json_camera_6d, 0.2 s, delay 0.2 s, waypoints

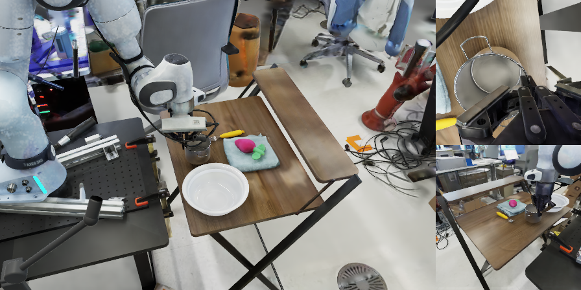R -116 2 1324, 0 73 68, -100 6 -6, 4. Camera 984, 0 -73 -68
{"arm": {"position": [-0.116, 0.002, 1.324], "rotation": [0.079, 0.678, -0.731, -0.997, 0.056, -0.056], "gripper": 0.004}}

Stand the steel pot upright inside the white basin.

{"arm": {"position": [-0.120, -0.034, 1.274], "rotation": [0.082, 0.683, -0.726, -0.997, 0.053, -0.062], "gripper": 0.000}}
